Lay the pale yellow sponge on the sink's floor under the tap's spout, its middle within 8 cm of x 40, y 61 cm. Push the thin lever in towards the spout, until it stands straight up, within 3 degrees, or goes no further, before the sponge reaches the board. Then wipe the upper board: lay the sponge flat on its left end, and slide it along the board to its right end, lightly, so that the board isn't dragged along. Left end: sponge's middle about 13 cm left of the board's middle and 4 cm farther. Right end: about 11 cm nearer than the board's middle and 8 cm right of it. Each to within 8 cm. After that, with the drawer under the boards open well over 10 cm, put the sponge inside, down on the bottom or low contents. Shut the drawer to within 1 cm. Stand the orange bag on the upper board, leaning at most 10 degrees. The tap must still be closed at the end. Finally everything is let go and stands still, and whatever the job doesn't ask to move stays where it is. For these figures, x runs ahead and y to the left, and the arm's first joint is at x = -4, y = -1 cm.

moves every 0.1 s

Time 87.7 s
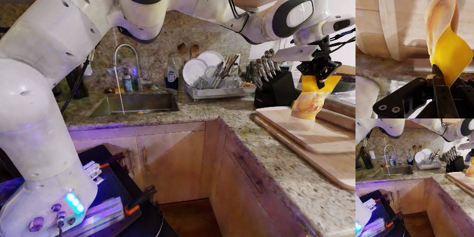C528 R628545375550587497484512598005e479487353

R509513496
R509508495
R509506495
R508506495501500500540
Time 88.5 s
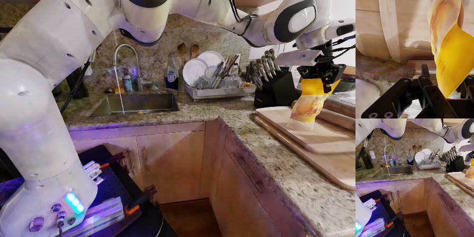C528 R630547373550587498484511598041e480489353

R503501503500500499526
R501500503500500500516
R500499502500500500506
hold
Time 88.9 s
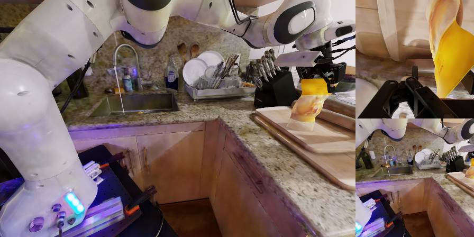C528 R631548374551586498484511598062e481490353

hold
R499500498
R499500498
hold
hold
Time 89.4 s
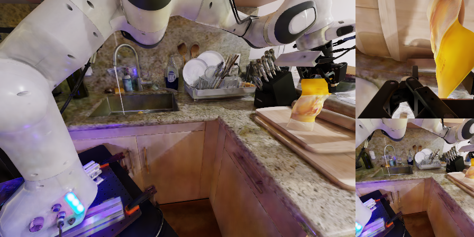C528 R631548374551586498484511598062e481490353

hold
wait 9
R494490501500500500526
R489482501500500500526
R480467500500500500524
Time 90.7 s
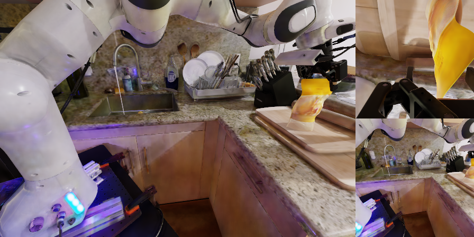C528 R631546375551586499484511598079e480488353

R471455498500500501514
R464450495
R460450493
R465463491
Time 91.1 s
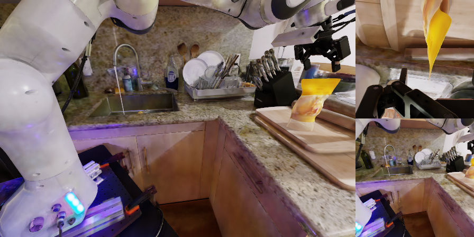C528 R626532377552586500483510598088e475481353

R470476491498501502500
R479491490498502501500
R486500490497502501500
R491504490497502501500
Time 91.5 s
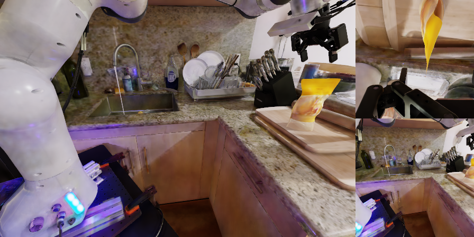C528 R620525377550586501483509598088e469475352

R494504491497502500500
R495503491497502500500
R495502492497501500500
R495501494
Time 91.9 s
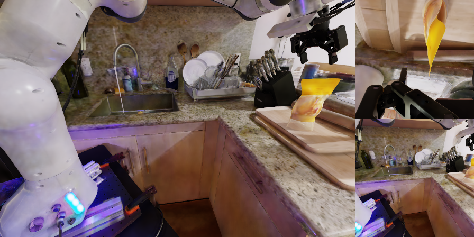C528 R619526375550587499484511598088e469475352

R496499497
R498498498
hold
hold
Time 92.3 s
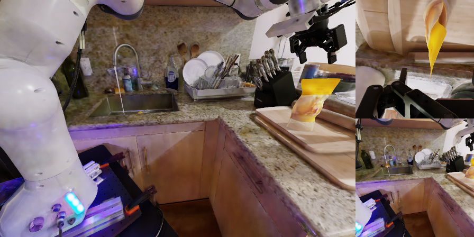C528 R617526374549587498484511598088e468473352

R503500500
R503501501
R502501501
R502500502
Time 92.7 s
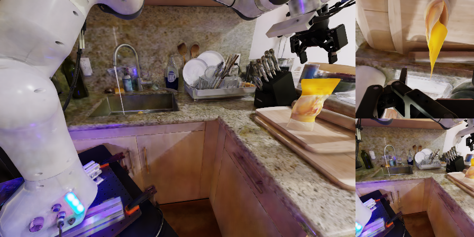C528 R618526374550587498484511598088e468473352

R502500502
R502500501
R502500501
R502500501
R502500501
R502500501
R502500501
R502500501
R502500501
R502500500
R502500500
R502500500
R502501499
R502501499
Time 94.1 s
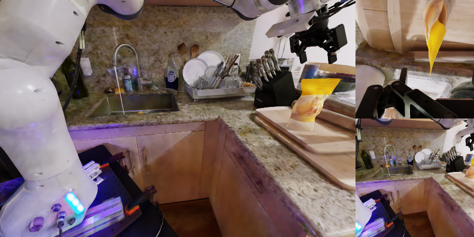C528 R618526375550587498484511598088e468473352

done
